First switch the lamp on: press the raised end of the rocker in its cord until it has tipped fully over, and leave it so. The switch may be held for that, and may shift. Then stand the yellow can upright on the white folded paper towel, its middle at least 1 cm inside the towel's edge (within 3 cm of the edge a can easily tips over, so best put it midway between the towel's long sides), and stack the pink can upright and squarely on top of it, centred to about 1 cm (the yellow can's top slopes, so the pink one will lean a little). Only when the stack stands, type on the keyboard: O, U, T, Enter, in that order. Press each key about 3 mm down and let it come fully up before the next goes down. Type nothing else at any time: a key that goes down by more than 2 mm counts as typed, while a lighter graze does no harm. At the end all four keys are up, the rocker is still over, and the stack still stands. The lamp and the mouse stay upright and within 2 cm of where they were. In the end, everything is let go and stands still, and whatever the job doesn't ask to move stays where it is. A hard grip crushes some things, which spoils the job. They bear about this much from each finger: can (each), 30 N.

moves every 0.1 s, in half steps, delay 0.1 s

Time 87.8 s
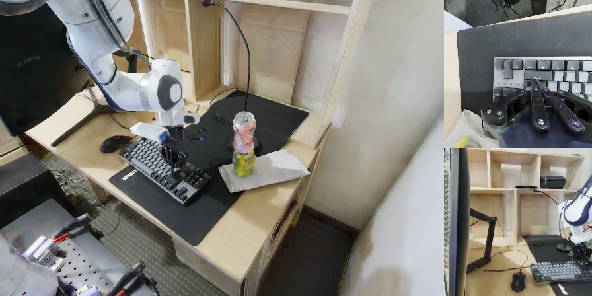C541 R459649385501593464426525562001e429501330

R501492497
R500496500
hold
hold
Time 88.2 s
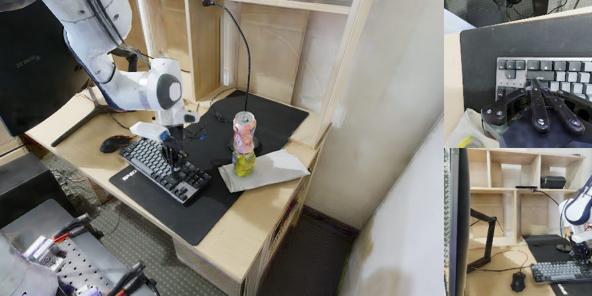C541 R460647384502593464425525562001e428500330

R497502502
R497502502
R497502502
R497502502
R498502504
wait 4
R498512501
R498520501
R498528501
R501532502
R503530501
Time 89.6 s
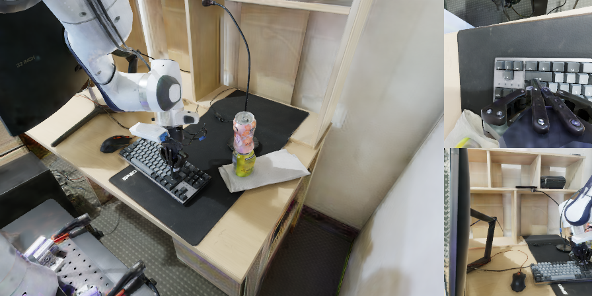C541 R459649385501594465425524562001e429501330

R507524500
R508492502
R508464502
R508424502
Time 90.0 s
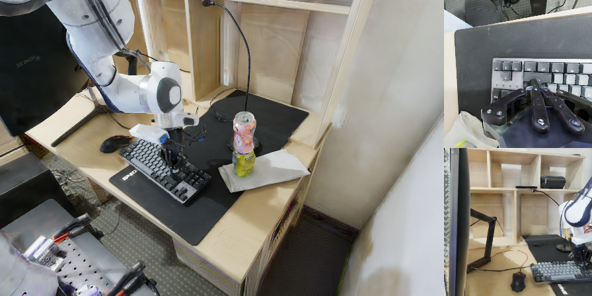C541 R459649385501594465425524562001e428500329

R506388499
R503360493497500499540
R501346490497500499540
R499358487497500499540
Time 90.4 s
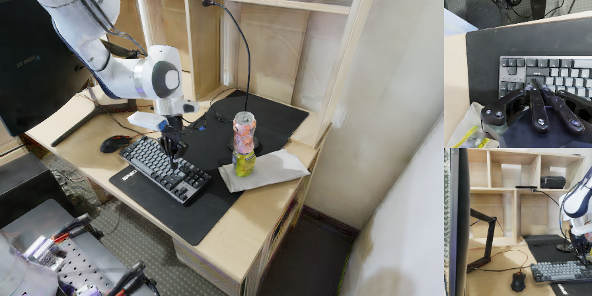C541 R460632387502594466425524562016e420494324

R496376486497500499540
R495418484497500502540
R493454485497500502540
R493480485496500505540
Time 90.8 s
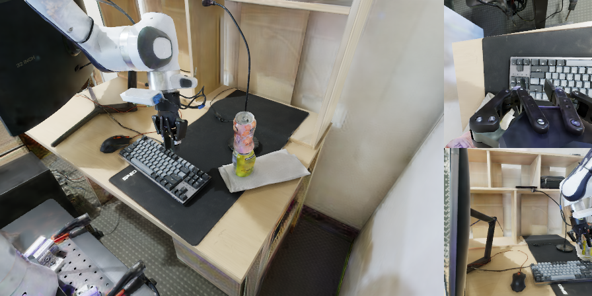C541 R460620386504594466425525562052e413490320

R494492487496502505540
R493494488496502505533
R494494490498502504524
R496494493498502504515
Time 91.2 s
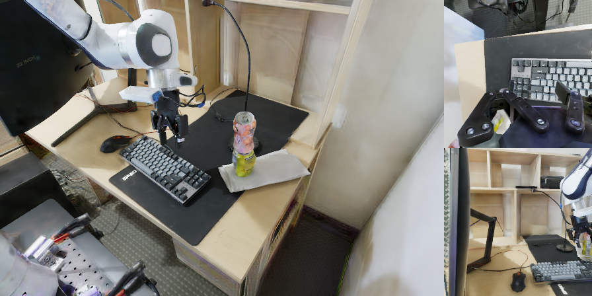C541 R460620385502594465425524562086e412489319

R497494495498500501506
R499494498
R500494500
R501494502
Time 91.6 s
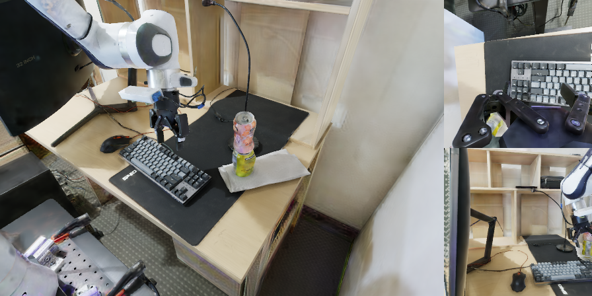C541 R459619385501594465425524562088e412489319

hold
hold
hold
hold
